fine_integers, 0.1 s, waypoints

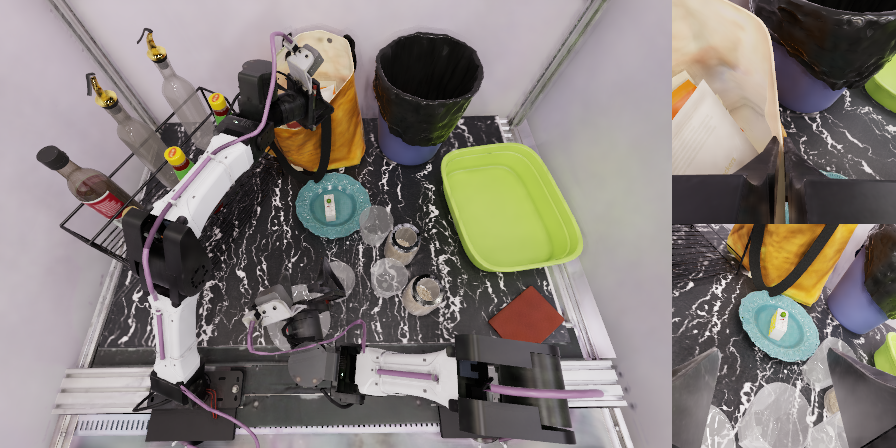R 211 59 194, 98 22 2, 18 -87 45, 86. L 577 7 255, 62 -75 -24, -75 -65 8, 4. Camera 28 -13 780, 43 1 -90, -1 -100 -2
21063,5911,19439,19630,6997,21081,8638,57661,723,25490,19446,-8090,14601,442

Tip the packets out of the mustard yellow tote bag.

21116,5895,19501,19660,6846,21085,8640,58105,1116,28970,19012,-7532,15075,0
